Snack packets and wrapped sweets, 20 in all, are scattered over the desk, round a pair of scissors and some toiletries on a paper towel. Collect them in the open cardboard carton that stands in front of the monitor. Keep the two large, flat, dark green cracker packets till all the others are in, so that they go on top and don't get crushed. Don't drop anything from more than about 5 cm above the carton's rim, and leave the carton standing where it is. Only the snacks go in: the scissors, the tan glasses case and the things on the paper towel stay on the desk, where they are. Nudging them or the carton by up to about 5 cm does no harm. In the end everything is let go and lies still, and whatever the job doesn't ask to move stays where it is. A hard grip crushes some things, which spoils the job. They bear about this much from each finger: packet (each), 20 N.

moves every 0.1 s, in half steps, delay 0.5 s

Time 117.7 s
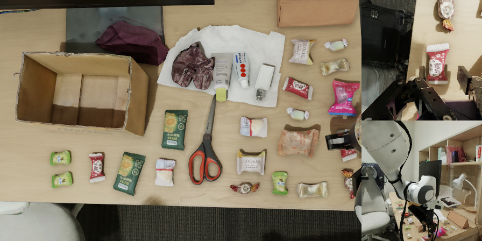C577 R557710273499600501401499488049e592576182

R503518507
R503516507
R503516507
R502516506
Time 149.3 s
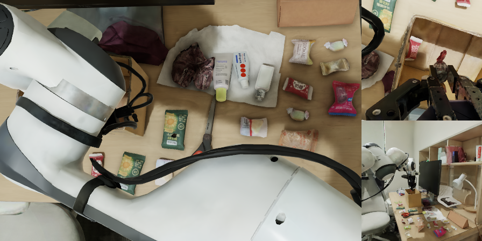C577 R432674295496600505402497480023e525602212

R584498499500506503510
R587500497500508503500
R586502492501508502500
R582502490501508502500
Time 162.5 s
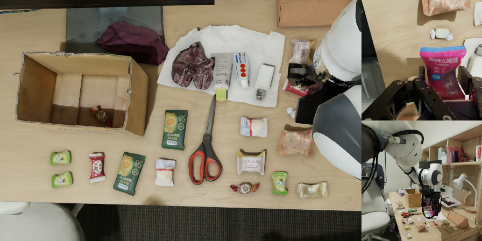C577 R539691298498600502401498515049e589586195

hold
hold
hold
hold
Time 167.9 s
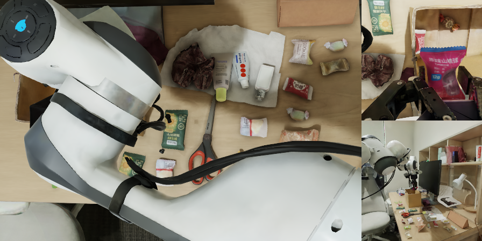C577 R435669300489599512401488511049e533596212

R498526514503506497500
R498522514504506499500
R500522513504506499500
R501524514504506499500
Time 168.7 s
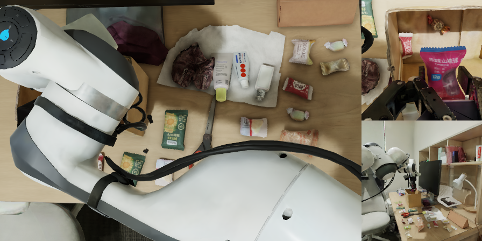C577 R431676300489599511401488512049e527602213

R501506517506506501500
R501506517506506501500
R503506516506506501500
R500508513506506501500
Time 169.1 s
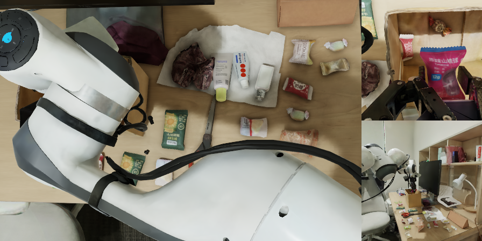C577 R431678300490599511401489512049e527603213

R499506508
R500504503
hold
hold
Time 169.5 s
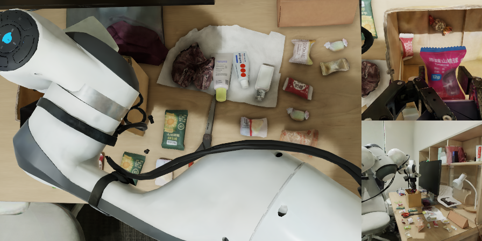C577 R431678301490599512402489513049e527603213

hold
hold
R502498499500498500516
R502498499500498500516
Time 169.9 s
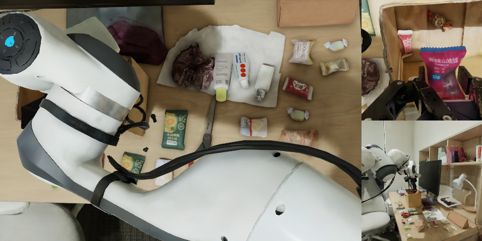C577 R431679303490598514402488515049e526603213

R506480498499496498513
R509462498499494498500
R534456501499478496500
R557454503499464493500
R587466502497454490500
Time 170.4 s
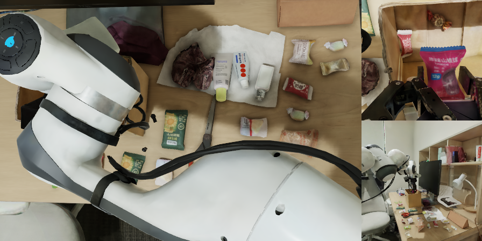C577 R431679303490598514402488515062e526603213

R606482497496450488500
R594492489496458488500
R596496485496456488500
R595498480496454488500
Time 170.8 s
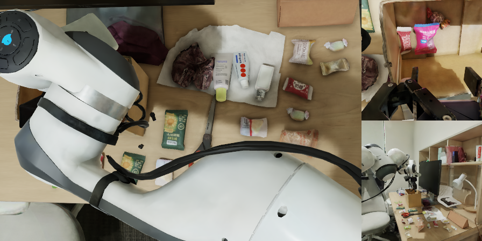C577 R432675304489598516401488509066e529602213

R582494480497458490500
R587494484497456490500
R594496486497454490500
R581496486498458491500
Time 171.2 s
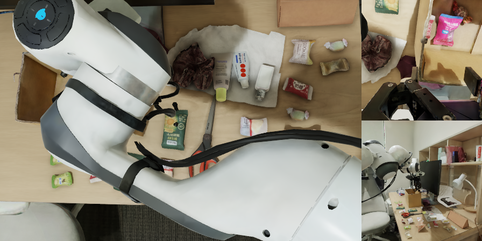C577 R445674308490599514401491490066e537600214

R585502488497456490500
R588506488498454488500
R575504488500458490500
R581508489500456490500
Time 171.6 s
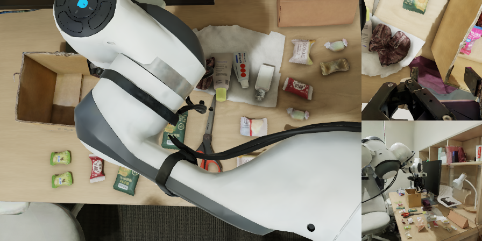C577 R456675308491599511404495471066e545598214

R585510491498454491500
R575508491499458493500
R579510493498456494500
R580512494498454494500
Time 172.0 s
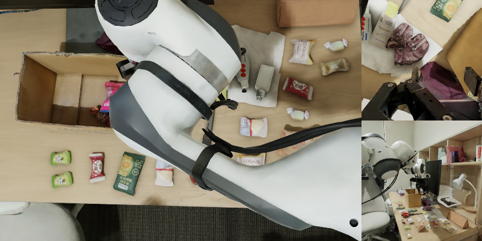C577 R468678309492599509411498454066e552597214

R567510494499458496500
R572512496497456497476
R574516497497454497476
R562512497496458498479
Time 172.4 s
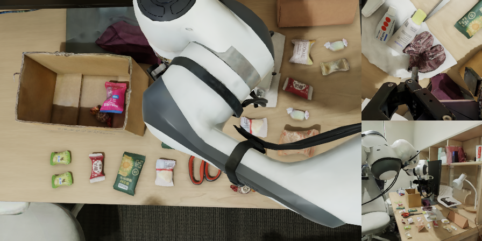C577 R480681310495600508421501439066e559597213

R567516497496456498489
R571516499496454498500
R562512497497458500500
R567514497496456498500
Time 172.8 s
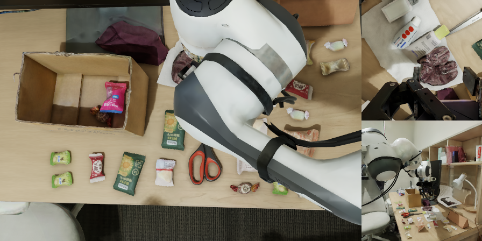C577 R492684311497600507434503425053e565597212

R573514498496454498500
R563510498496458498500
R568512499494456499500
R574516499494454499500
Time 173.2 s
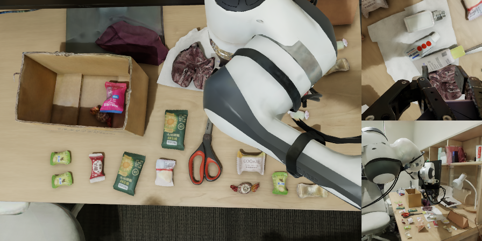C577 R503689312498600506449504414041e571599211

R563512498494460499500
R570514500494458499500
R574516502494454499500
R562510501494458499500
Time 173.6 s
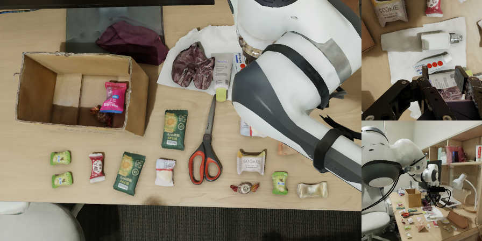C577 R513692313499600505465504406041e576601210

R569512506494458499500
R576514508494454499500
R564512510496460501500
R570516510496464501500
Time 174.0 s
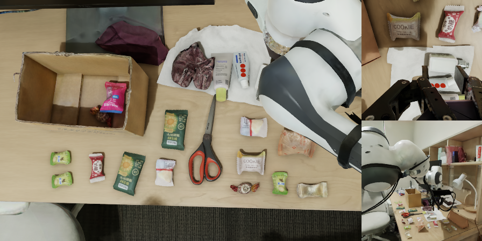C577 R524696314500600503484503401041e581603209

R570516510496470501500
R570516510496474501500
R553510509496480501500
R545508508496486501500
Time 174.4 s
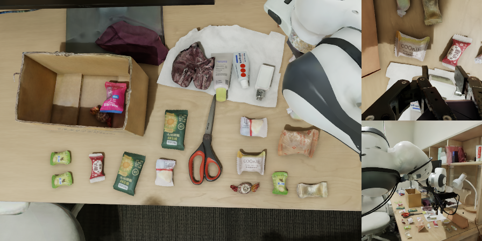C577 R535699314500600502503502400041e585605208

R536504507496490501500
R533504506497492500500
R532502505498492501500
R529502505498492501500
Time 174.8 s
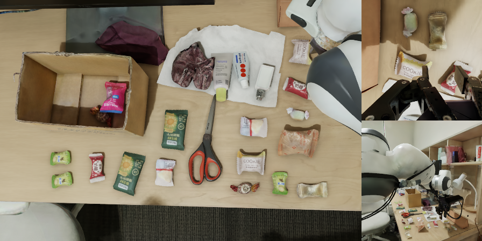C577 R545703316500600501514501401041e588608207

R522500505497494503500
R521498506497494503500
R519500505498494501500
R521500506498494501500
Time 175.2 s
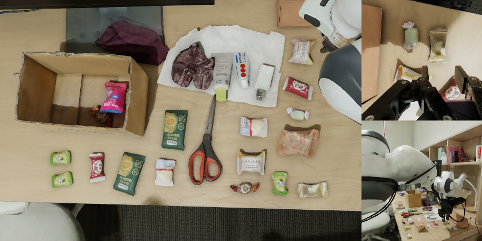C577 R550704316501600501515500401041e589609206

R522500505498494501500
R517498505497494503500
R512496506497494503500
R508496504497494503500
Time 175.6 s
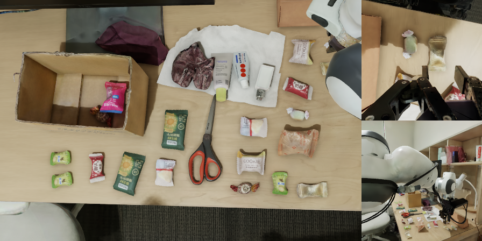C577 R553705316501600500516500401041e590610206

R505494503497494503500
R504494502498494501500
R504494502498494501500
R503494500
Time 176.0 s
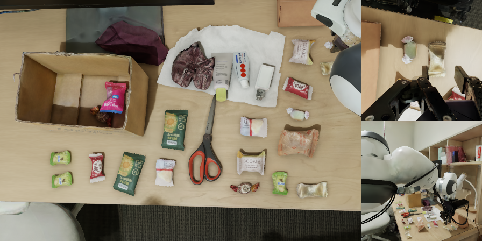C577 R554706317501600500516500401041e590610206

R500496500
R497496500
R494498499
R494498499
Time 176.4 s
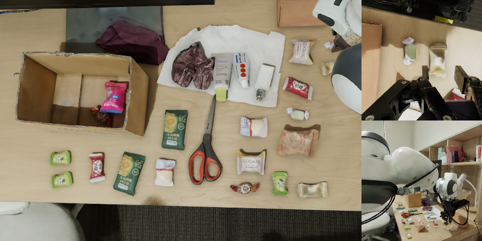C577 R555706317501600500517500401041e590611206

hold
hold
hold
hold
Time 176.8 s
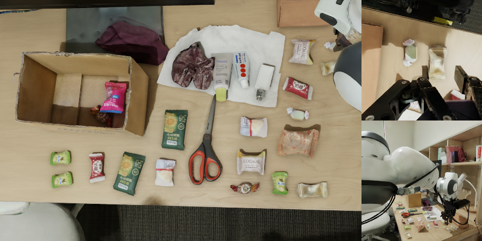C577 R555705317501600500518500402041e590611206

hold
R498520504501502502500
R498536507501504502500
R496540508
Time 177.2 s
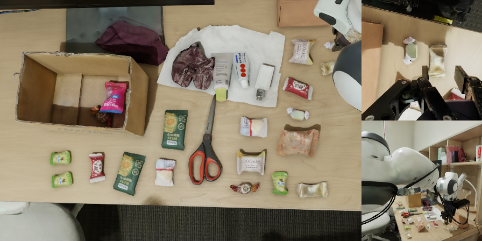C577 R555705317500600500518500402041e591612206

R498544510
R500542513506504498500
R500538516507504497500
R501532517507504497500
R501528517507504497500
R503524516506504495500
R503522513506504495500
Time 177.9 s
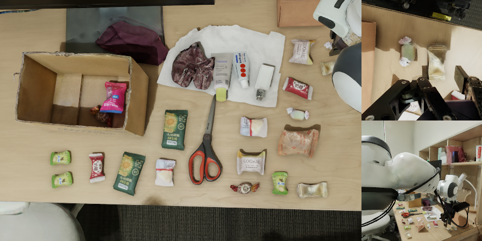C577 R554711316498600498518498402041e591614207

R503520510506504495500
R505516509505504496500
R503512510506504495500
R503510510506504495500
